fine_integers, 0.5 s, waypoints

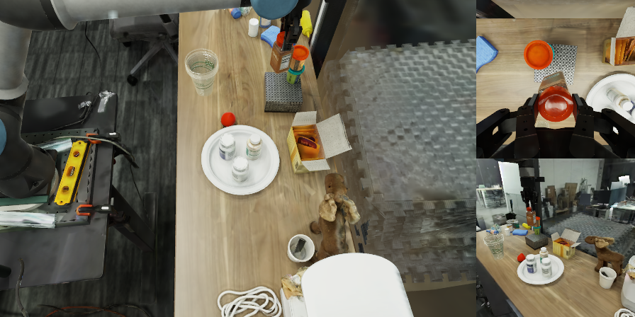R 714 206 254, -1 0 -100, 0 -100 0, 41. Camera 535 -404 827, 6 44 -89, 100 -7 3
71374,20582,25443,31406,-16,-155,4075

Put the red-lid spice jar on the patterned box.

71509,20606,18842,31405,-1,-132,81
